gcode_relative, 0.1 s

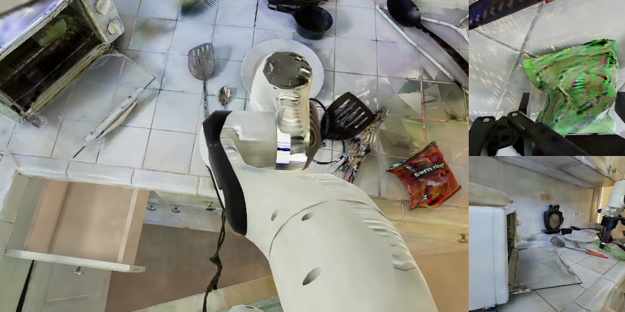R 456 -198 14, 16 -1 -99, -9 100 -3, 87. Camera 150 -62 755, 33 -8 -94, -23 -97 0

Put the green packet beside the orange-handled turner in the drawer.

G91 G1 X0.0 Y0.0 Z0.0 A0.1 B-0.1 C0.0 S82.8
